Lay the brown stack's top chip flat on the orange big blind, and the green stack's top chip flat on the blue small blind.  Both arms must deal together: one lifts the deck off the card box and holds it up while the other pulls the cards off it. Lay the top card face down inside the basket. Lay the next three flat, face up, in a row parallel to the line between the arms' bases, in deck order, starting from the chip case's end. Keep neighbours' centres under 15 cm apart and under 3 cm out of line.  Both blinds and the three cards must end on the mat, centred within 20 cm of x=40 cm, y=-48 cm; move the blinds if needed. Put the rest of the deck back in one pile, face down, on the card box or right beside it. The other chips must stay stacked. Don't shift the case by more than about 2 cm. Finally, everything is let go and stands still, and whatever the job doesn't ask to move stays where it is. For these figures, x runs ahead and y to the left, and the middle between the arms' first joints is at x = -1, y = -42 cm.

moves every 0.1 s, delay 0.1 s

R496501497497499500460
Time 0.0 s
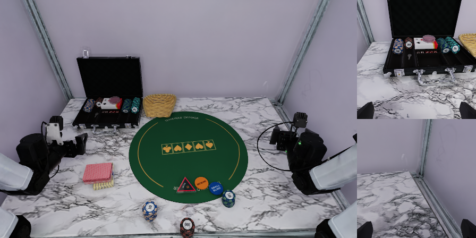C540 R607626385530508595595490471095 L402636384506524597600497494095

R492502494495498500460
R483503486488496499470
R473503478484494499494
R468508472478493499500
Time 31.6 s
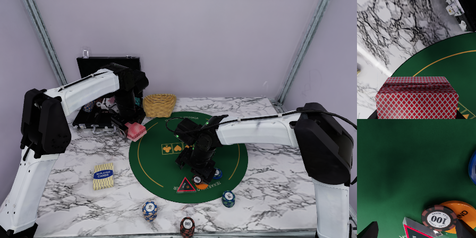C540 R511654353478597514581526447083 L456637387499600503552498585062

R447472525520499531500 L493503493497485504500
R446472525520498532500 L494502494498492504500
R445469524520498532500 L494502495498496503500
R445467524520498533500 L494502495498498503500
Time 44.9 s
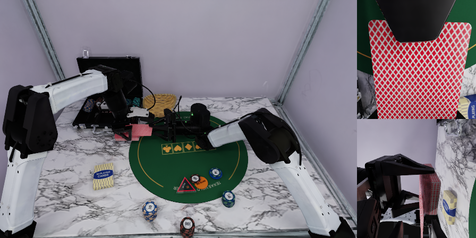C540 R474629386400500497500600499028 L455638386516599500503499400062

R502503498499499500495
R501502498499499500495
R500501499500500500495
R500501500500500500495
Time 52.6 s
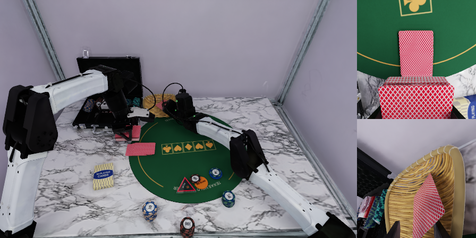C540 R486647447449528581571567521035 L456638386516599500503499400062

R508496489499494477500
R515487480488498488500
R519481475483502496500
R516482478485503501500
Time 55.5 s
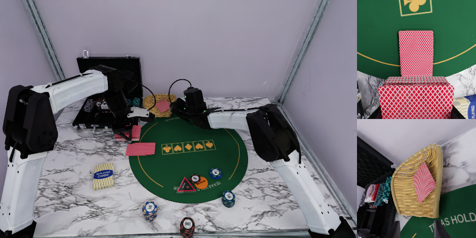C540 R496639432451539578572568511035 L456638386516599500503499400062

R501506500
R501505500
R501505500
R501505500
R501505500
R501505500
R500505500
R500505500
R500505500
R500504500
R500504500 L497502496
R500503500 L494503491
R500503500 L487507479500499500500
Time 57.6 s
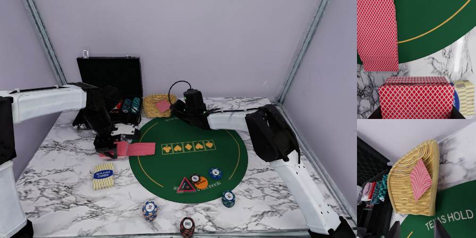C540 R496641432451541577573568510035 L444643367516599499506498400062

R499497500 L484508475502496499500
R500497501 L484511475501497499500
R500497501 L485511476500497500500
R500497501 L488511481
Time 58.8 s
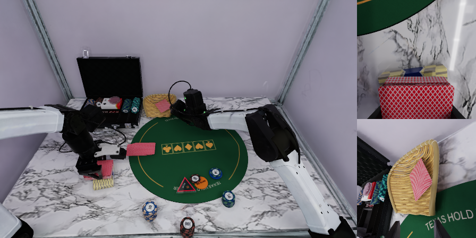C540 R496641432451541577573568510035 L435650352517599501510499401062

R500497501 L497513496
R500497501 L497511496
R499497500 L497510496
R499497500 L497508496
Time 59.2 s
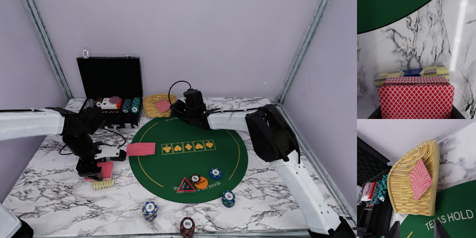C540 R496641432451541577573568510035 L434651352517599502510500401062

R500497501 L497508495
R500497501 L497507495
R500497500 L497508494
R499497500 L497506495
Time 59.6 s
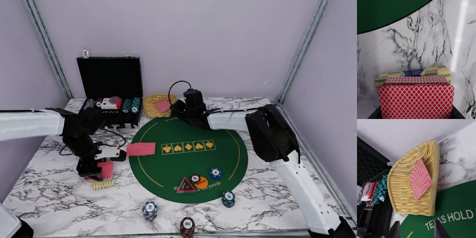C540 R496641432451541577573568510035 L434652352517599502511500401062

R500498500 L498504497
R500497501
R500498500
R500498500
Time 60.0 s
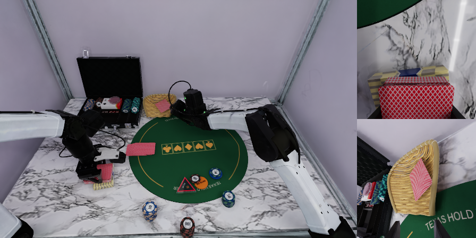C540 R496641432451541577573568510035 L434653351517599501512499401062

R500498500
R500498500
R500498501
R500498500
R499498500
R499498500
R500498500
R500498501
hold
hold
R500498500
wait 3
L500502500
L500504500
L500503500500500500514
L500503500500500500514
L500502501500500500511
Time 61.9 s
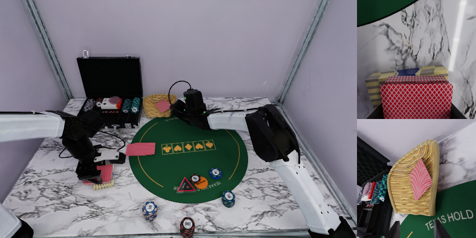C540 R496641432451541577573568510035 L434653351516599501512499401075

L500502501
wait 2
L500498501
L499494501
L498486502
L498477505
L505474517501502501500
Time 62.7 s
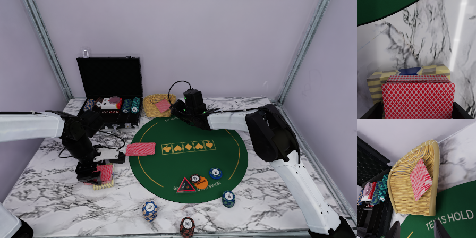C540 R496641432451541577573568511035 L433653351516599501513499401075

L511473528501503502500
L516482536500505504500
L518493537498505505500
L517498529498506505500
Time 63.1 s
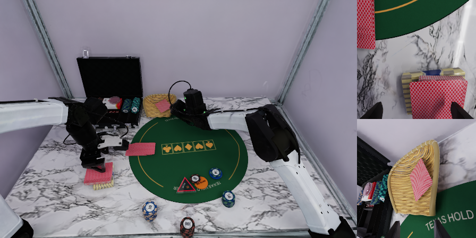C540 R496641432451541577573568511035 L437647363515599503513501401075

L518498529498506505500
L520495530499507505500
L520494531499507505500
L517496527499506505500
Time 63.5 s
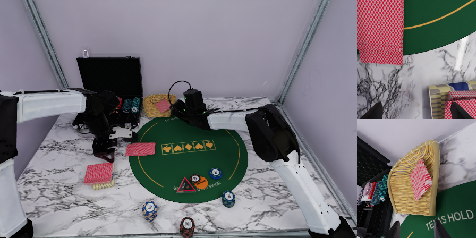C540 R496641432451541577573568511035 L441648373512599502511501401075

L513496518498506505500
L511496513498505504500
L510495510498505504500
L510495507498505503500
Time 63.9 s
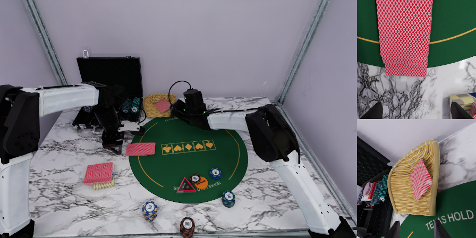C540 R496641432451541577573568511035 L445649382509600502509501400075

L509495505498505503500
L508496504499505502500
L508496503499505502500
L508495504499505502500
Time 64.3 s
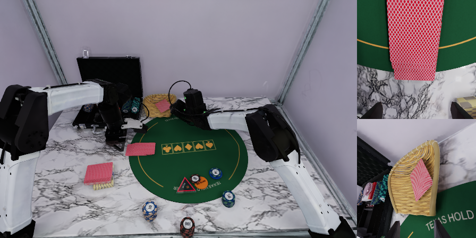C540 R496641432451540577573568511035 L446649384508600501508501400075

L509495505499505502500
L508495502499504502500
L506496498499504502500
L505496496499504502500
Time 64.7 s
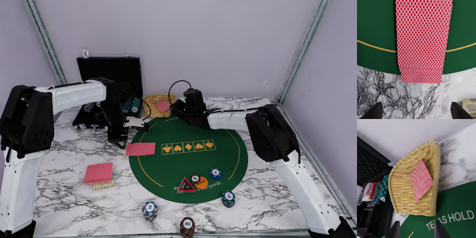C540 R496641432451540577573568511035 L447649387507600501507501400075

L505495496499504501500
L505495497499504501500
L505495497499504501500
L505496497499503501500
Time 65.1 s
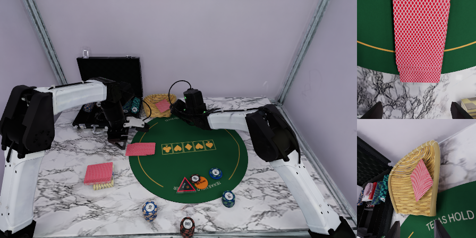C540 R496641432451540577573568511035 L448648386506600501506500400075

L503498497
L500500498
hold
hold
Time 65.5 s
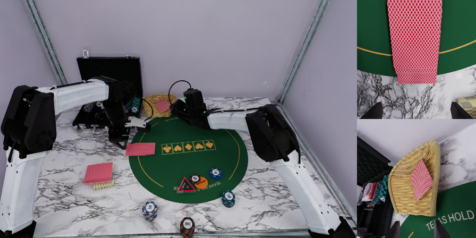C540 R496641432451540577573568511035 L449648385505600499504499400075

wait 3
L500505501
L500509501
L499517500
L499523500
L498527498
L499524500
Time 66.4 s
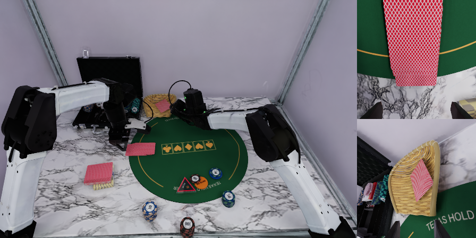C540 R496641432451540577573568511035 L449650385505600499504499400075

L499521501
L500518501501501499500
L499518500
L499518500
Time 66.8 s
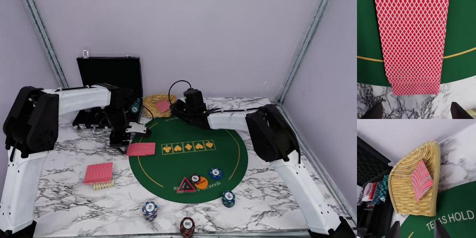C540 R496641432451540577573568511035 L449655385505600499503499400075

L499516499
L499515499
L498514499
L498512498
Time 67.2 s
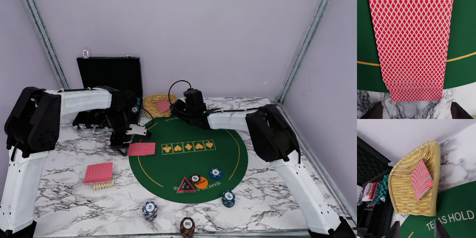C540 R496641432451540577573568511035 L449657385505600499503499400075

L498511498
L498509498
L498508498
L498508498
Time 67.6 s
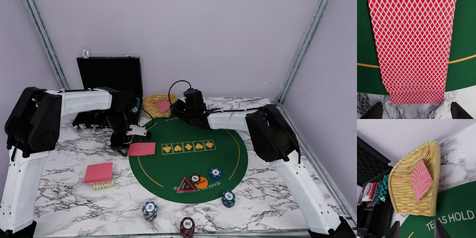C540 R496641432451540577573568511035 L449658385505600499502499400075

L498508498
L498507498
L499505499
hold
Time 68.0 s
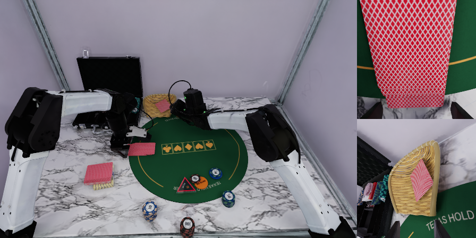C540 R496641432451540577573568511035 L448660384505600499502499400075

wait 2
L500500501501500500500
L500500502502500500500
L500500503502500500483
L500500502502500500483
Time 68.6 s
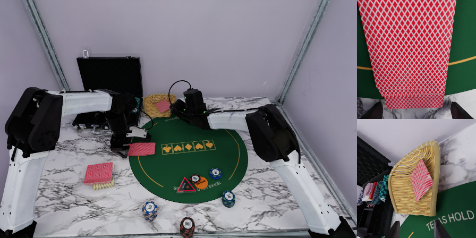C540 R496641432451540577573568511035 L448660385505600499502499400073

L500500501501500500488
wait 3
L496499498
L493499498
L486499498
L479499498
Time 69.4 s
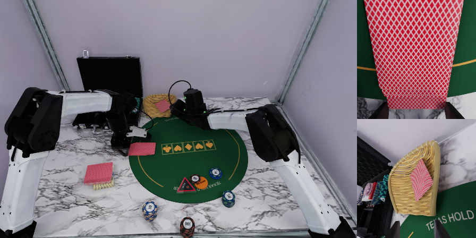C540 R496641432451540577573568511035 L449660385506600501502501400061

L473499498
L470499498
L474499498
L477499499
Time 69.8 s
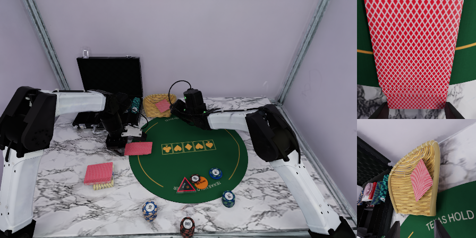C540 R496641432451540577573568511035 L443660385509600501503500400061

L480499499500501503500
L480499499500500503500
L479499498500500504500
L481499498500500504500
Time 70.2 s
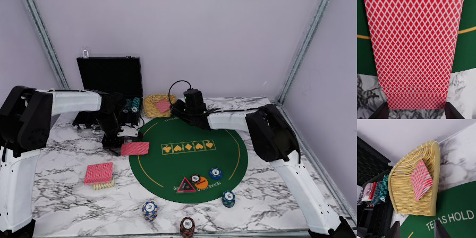C540 R496641432451540577573568511035 L440660385510600501502500400061

L481499498500500504500
L481499498500500504500
L482499498500500504500
L484499498500500504500
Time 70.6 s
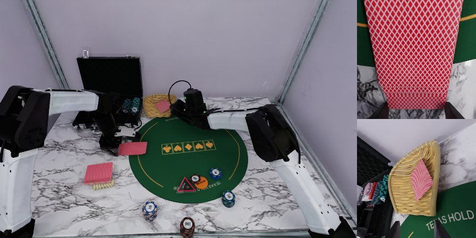C540 R496641432451540577573568511035 L439660385510600501502501400061

L487499499500500504500
L488499499500499504500
L488499499500499504500
L488499499500499504500
L489499498500499504500
L489499498500499504500
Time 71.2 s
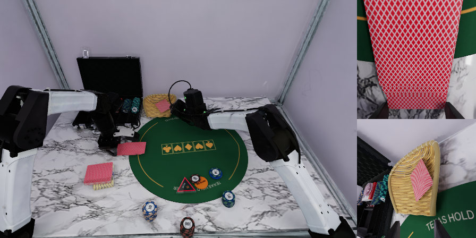C540 R496641432451540577573568511035 L437660385509600501502501400061

L490499498500499503500
L492499499
L495499499
L498499499
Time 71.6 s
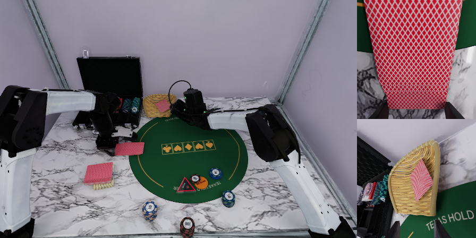C540 R496641432451540577573568511035 L435660385507600501503501400061

L499499499
hold
L496499499
L494499499
L494499499
L496499499
L500499499500501500515
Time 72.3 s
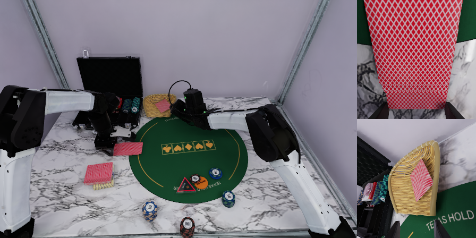C540 R496641432451540577573568511035 L433660385506600501503501400061

L502499498500501499515
L502499498499501499511
L504499498
L505499498
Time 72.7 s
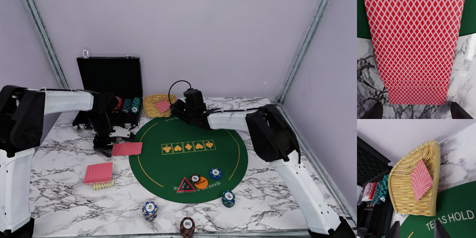C540 R496641432451540577573568511035 L432659386504600502503502400075

L505499498
L508499498
L512499499
L521499501
L529498503
L528498505
